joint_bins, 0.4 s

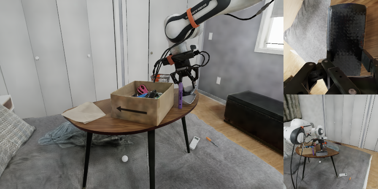R joints -5 28 9 -89 -12 99 68, 610 -3 64, -25 -15 -96, 82 50 -29, 54. Camera 32 614 304, 82 -49 -31, -52 -85 -3

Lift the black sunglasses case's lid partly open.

129 128 127 128 128 128 128 43
